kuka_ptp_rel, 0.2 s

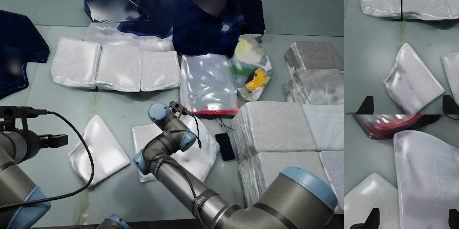R joints -51 -103 -112 -60 70 77, 531 -116 118, 17 -34 -93, -62 -76 16, 88. L joints -46 -55 -109 -85 72 40, 379 313 435, 48 0 -88, 0 -100 1, 87. Camera 142 7 1051, 45 -10 -89, -5 -99 9

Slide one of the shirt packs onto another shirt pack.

R: PTP_REL {A1 -1.49, A2 -1.10, A3 0.32, A4 0.91, A5 2.87, A6 -1.76}
R: GRIP(86.8)
